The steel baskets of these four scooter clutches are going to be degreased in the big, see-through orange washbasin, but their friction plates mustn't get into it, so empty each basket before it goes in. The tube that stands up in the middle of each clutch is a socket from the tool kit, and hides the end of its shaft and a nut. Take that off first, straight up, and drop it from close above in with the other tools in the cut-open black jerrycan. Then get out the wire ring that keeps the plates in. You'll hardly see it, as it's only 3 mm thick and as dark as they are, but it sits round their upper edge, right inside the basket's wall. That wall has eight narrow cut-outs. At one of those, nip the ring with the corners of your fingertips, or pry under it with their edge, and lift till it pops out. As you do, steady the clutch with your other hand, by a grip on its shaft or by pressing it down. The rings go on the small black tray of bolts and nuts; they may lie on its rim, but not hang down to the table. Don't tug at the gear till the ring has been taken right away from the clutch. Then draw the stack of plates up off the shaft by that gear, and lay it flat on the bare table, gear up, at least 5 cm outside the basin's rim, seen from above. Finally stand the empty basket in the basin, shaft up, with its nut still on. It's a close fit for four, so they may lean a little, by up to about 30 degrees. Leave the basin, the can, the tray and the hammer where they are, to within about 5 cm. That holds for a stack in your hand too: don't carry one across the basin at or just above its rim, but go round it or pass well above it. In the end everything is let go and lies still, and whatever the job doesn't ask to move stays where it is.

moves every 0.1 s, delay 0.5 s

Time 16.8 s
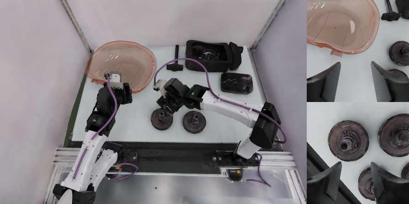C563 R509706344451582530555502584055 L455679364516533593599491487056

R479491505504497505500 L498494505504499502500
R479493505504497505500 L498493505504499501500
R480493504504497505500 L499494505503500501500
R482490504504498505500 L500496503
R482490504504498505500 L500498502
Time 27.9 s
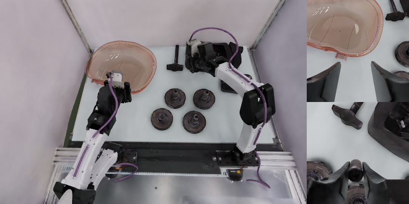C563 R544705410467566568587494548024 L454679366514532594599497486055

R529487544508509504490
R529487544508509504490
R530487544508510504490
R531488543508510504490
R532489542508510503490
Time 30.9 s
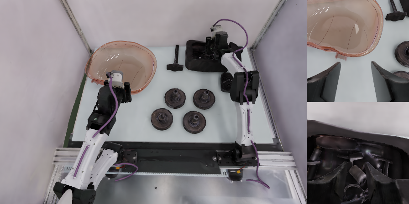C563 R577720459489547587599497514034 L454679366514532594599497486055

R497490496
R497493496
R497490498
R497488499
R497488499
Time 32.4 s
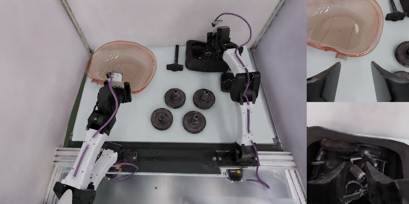C563 R577712459489549587599497514034 L454679366514532594599497486055

R500496500
R499491499 L503502499500501500500
R499486498 L505504498501503500500
R495477493501499500500 L512509495501508500494
R491469488501498500500 L519515492500513500494
R485467478500495500500 L529523488500520500490
R478466471500493500500 L536526486501525500494
R472479462499490499500 L542528484502529500490
R468496458497488499500 L544527484502531500494
R468509458497487499500 L545524483503531500493
R468513461498486499500 L545524483503532500500
R469510462499486499500 L545525482504532500500
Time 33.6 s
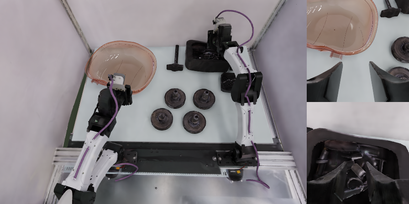C563 R576705457488548587599497515034 L458682364522532592597496478047

R469504463500486499500 L544524481504532499500
R468500463501486499500 L544524481504532499500
R468499462502486499500 L544525480504532499500
R468502461501486499500 L544526482504528499500
R469506460500486499500 L543526483504525499500
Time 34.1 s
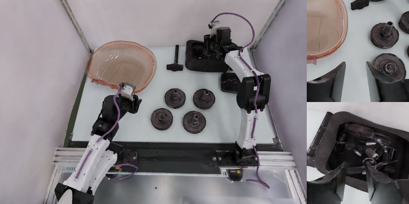C563 R567702440478551583596497528034 L473692359551531580585495448037

R470507460499487499500 L542526487504519499500
R470509460499487499500 L539525492504513499500
R470509459499486499500 L534523496505508498500
R470510459498486500500 L528519500505503498500
R471511458498486499500 L518511503505499497500
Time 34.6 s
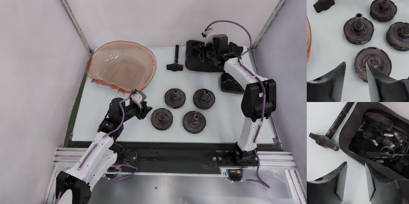C563 R557701426466552578591496542034 L488701353575529560564494423037

R471511458498487499500 L512504504504498497500
R471512457498486499500 L507499503504498497500
R471512457498486499500 L503501501502498498500
R472513457497486499500 L501504498
R473514457497487499500 L500506497
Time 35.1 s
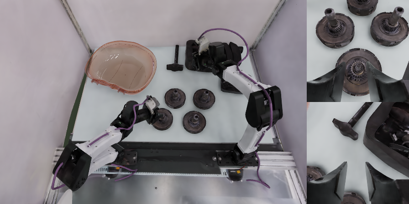C563 R547701411455553572583496555034 L503714350583532546550494414037

R473515456497487499500 L500507496
R474516455496487498500 L500508496
R473516455496487498500 L499508496
R474516456496487498500 L499505498
R475519454495487497500 L500502499
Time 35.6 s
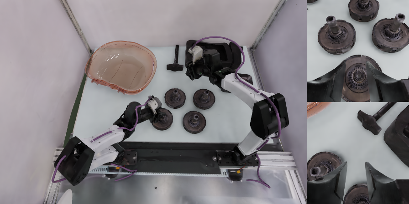C563 R537701396444553564573496568034 L505712352583527549551497414037

R477520453495487497500
R477521453494487496500
R478522452494487496500
R478523454494488496500
R480526456494488496500
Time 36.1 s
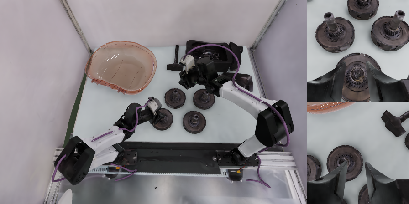C563 R526700381435553555562496578034 L505714351583528548551496414037

R488525468494492496500
R489528476495494496500
R490530482495496496500
R489532483495496496500
R489534489496497497500
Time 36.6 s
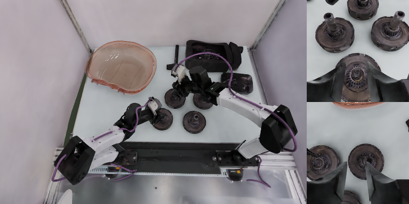C563 R516700366428554543549496587034 L505714350583528548551496414037

R492536495496499497500
R494537498495500496500
R495536497495500496500
R494533497496500496500
R496529497496500497500
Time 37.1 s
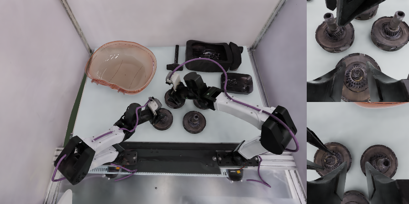C563 R511702358425555537542496591034 L505714350583528548551496414037

R496530497496501497500
R497531497496501497500
R498531497495501497500
R500530495495501496500
R501529495495501496500
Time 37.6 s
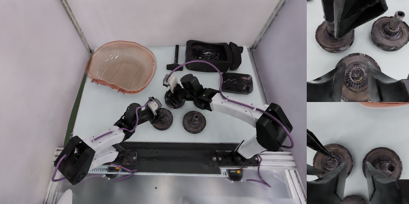C563 R508706359424555535540496591034 L505714350583528548551496414037

R502527495495501496500
R502527495495501496500
R502527494494501496500
R502525494495501496500
R502516496496501498500
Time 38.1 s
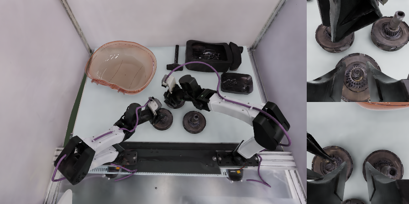C563 R507708359424554536540496592034 L505714350583528548551496414037

R501505499
R499498501
R499497502
R500497501
R500498501
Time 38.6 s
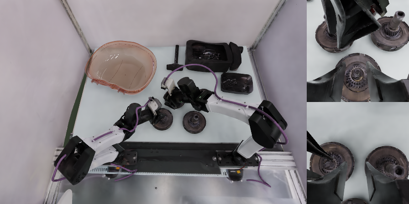C563 R507714358426559534540498591034 L505714350583528548551496414037

hold
hold
hold
hold
hold
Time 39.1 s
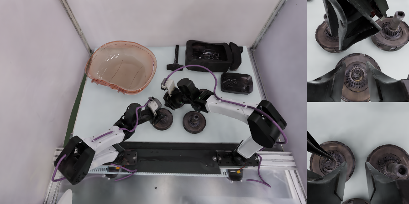C563 R507715358426559534541499591034 L505714350583528548551496414037

hold
R500503500 L500505500
R499507499 L500509500
R498517498501500500485 L500515500
R499527496500500499485 L500518499
R499526496499500499490 L500511499
R497526495 L501504501503500497500
R496520497 L502498502505500496500
R495519496 L503499502504501497500
R496517496 L501501500503501498500
R497515496 L501498500503500498500
R497513497 L501497499502500498500
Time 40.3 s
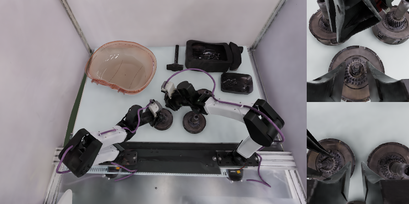C563 R508720357427559534541499591019 L504722350582532548552495415037

R498513497500501500500 L501498499
R498511496 L500499499501500498494
R499509496 L500499500501500499494
R499506497 L500499499501500499495
R500506497
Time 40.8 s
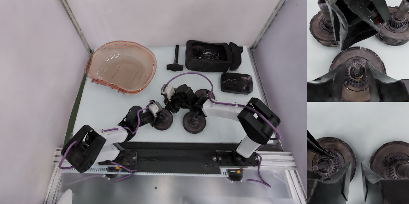C563 R507725357426558534541499591019 L505722350582530549552496415037

R500507497
R500507497
R500505497 L500499500501500499495
R500502498 L500499500500500499494
R500500500
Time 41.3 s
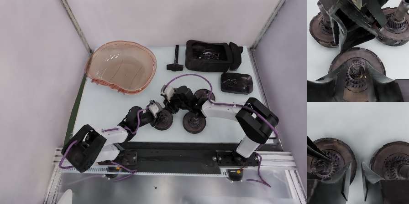C563 R506727357426558536542498591019 L505722350583529548552496414032

hold
hold
hold
L500500501500500500474
L500500501500500500474
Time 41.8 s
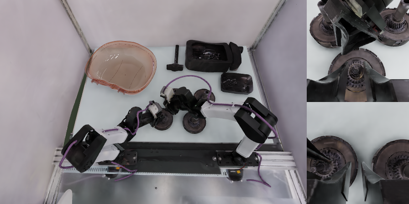C563 R506729356427559535542499591019 L505722350583528549552496414027

L500500500500500500484
L500500500500500501492
L500500500500500501492
L500500501500500500491
hold
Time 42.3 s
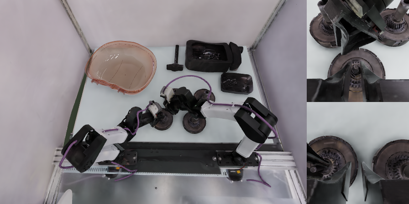C563 R506729356427559535542499591019 L505722350583527549551496414012

hold
L500501500
L500502500
L499505499
L499507499
L499508498
L498509497
L497509497
L497509497
L497509497
L497509496498500502492
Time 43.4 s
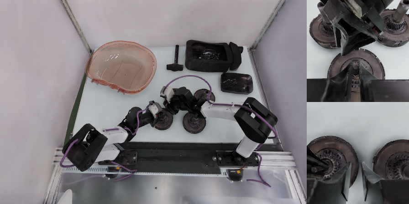C563 R506729356427559535542499591019 L505722350583526549551496414009

L497509496498500502492
L497509496498500502492
L497509497498500502492
L497509497498500503491
L497509496498500503491
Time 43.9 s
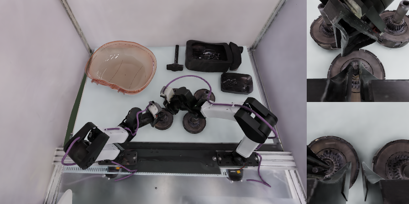C563 R506729356427559535542499591019 L506722350584525549551497414009

L497508496497501503492
L497509497497500503492
L497508497497500503492
L497508497498500503492
L497508497498500503492
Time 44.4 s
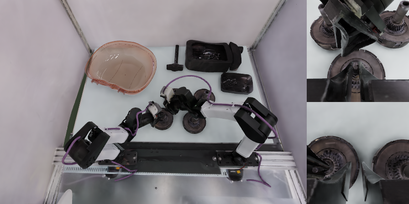C563 R506729356427559535542499591019 L505722350584524549551497414009

L497508497498500503492
L498507497498501502492
L498506497
L498506497
L498506497
L498506497
L498506497
L498506498
L498506498
L498506498
L498506498
L498506497
R500501500 L498506497
R500504500 L498506498
R500506500 L498506498
R501510500 L498506497
R502512500500499500500 L498506498
R503511499 L498506498
R504512497 L498506498
R504512497 L498506498
R504510497 L498506498
R504509497 L498506497
R505508497 L498506498
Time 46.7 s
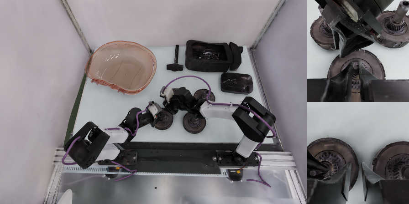C563 R505730356426558535542498591019 L505722350584524549551497414009

R505507497 L498506498
R505508496 L498506498
R504507497 L498506498
R503504498 L498506498
R501502500 L498506498
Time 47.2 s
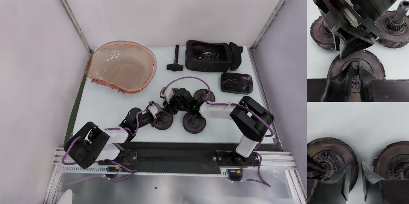C563 R505731357426557536542498591019 L505722350584524549551497414009

R501502500 L498506497
L498506498
L498506498
R501502500 L498506498
L498506498
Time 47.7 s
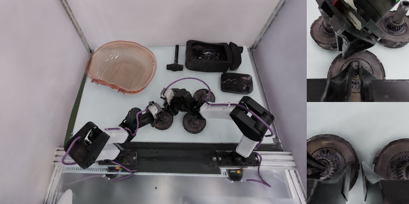C563 R506733356426558535541498591019 L505722350584524549551497414009

L498506498
L498506498
L498506498
L498506498
R501501500500500499480 L498506498
R501501499499500499480 L498506498
R501501500500500499488 L498506497
R501501499 L498506498
R501502499 L498506498
R501501499 L498506498
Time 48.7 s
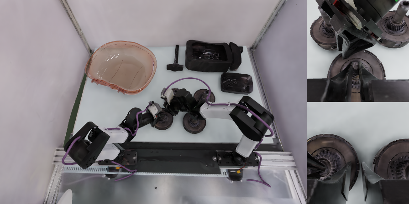C563 R506732356426558534541499591016 L505722350584524549551497414009

L498506498
L498506498
L498506498
L498506498
L498506498
L498506498
L498506498
R501501499 L498506498
L498506498
L498506498
L498506498
L498506498
L498506498
R500495500 L498506498
R499490501 L498506498
R498485502 L498506498
R497480503 L498506498
R496474504 L498506499
R494469505502501503497 L497506499
R493464506503501504497 L497506500498498502491
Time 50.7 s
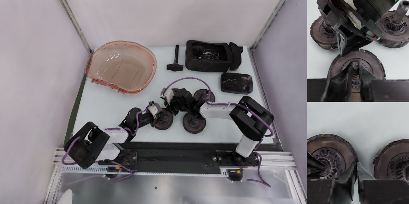C563 R506732356426558534541498591004 L506722350584524549551497414009

R492459508504501505496 L497506500498498502491
R491459509506501506496 L497506501498498502491
R491459509507501508496 L496506502498497502491
R490460510508501509496 L496506502498497502491
R490460511508501509496 L496506502498496502492
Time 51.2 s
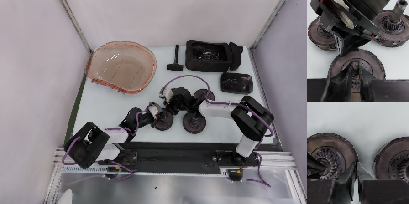C563 R507732355429564531540501592004 L506722349585524547549497413009

R490460511508501509496 L496506503498496502492
R490460511508501509496 L496506503498496502492
R489461511508501509496 L496506503498496501491
R489464511508501509496 L495506503498496501491
R491480510505501507496 L496505503498496501492
